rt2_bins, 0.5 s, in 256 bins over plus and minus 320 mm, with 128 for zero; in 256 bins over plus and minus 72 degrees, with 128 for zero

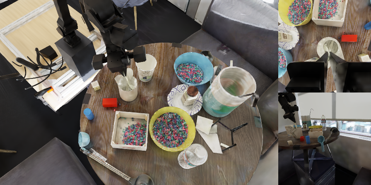R 416 -32 162, 34 -7 -94, -69 -70 -20, 1. Camera 703 -281 744, -30 34 -89, 75 66 1

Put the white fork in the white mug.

0 128 128 130 128 128 129 160
